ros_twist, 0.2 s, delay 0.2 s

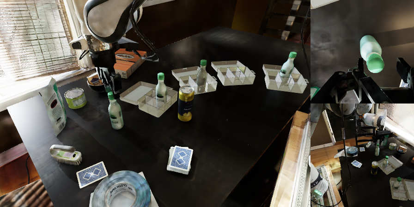R 669 133 167, -3 -2 -100, -96 26 2, 56. Camera 195 495 546, 49 -63 -60, -80 -60 -3

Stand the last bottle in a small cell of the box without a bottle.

twist: {linear: {x: 0.000, y: -0.002, z: -0.003}, angular: {x: 0.00, y: 0.03, z: -0.03}}
gripper: {position: 0.057}
